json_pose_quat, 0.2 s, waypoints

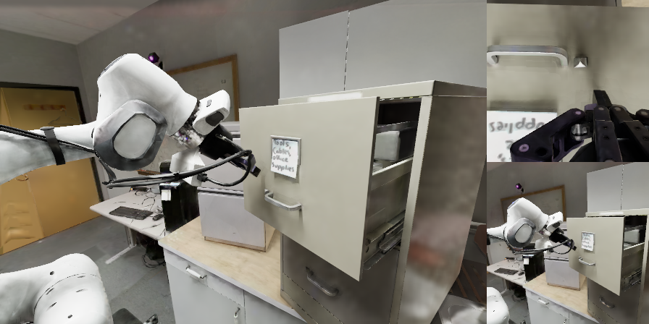R 335 -249 590, 71 -30 -64, 39 92 -1, 0. Camera -86 -497 730, 81 54 -23, 54 -84 -5
{"arm": {"position": [0.335, -0.249, 0.590], "rotation": [0.418, 0.177, 0.887, -0.088], "gripper": 0.000}}

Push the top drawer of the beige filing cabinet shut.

{"arm": {"position": [0.352, -0.254, 0.598], "rotation": [0.415, 0.178, 0.888, -0.083]}}
